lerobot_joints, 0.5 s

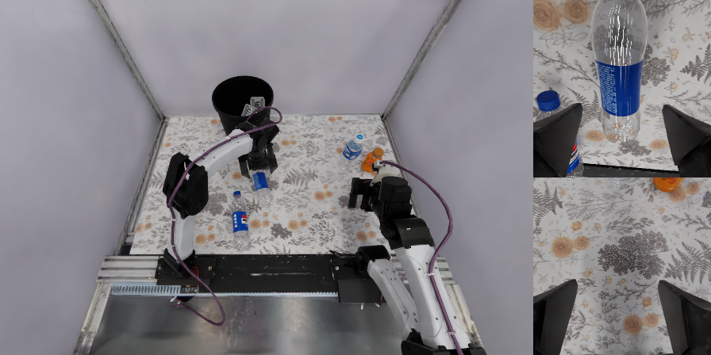R joints 4 31 35 -40 7 4, 210 -307 175, 81 -6 -58, -6 -100 3, 86. L joints -37 120 103 -62 -10 -50, 344 52 103, 26 2 -97, 23 -97 4, 84. Camera -123 11 855, 51 1 -86, 0 -100 -1
{"right_j1.pos": 4.2, "right_j2.pos": 30.7, "right_j3.pos": 34.7, "right_j4.pos": -40.0, "right_j5.pos": 6.6, "right_j6.pos": 3.7, "right_grip.pos": 99, "left_j1.pos": -37.3, "left_j2.pos": 119.5, "left_j3.pos": 102.8, "left_j4.pos": -62.4, "left_j5.pos": -10.0, "left_j6.pos": -49.7, "left_grip.pos": 95}

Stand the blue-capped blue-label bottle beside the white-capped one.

{"right_j1.pos": -0.9, "right_j2.pos": 28.3, "right_j3.pos": 38.8, "right_j4.pos": -48.8, "right_j5.pos": -1.5, "right_j6.pos": -0.2, "right_grip.pos": 100, "left_j1.pos": -38.1, "left_j2.pos": 120.6, "left_j3.pos": 104.9, "left_j4.pos": -66.5, "left_j5.pos": -9.1, "left_j6.pos": -50.9, "left_grip.pos": 96}
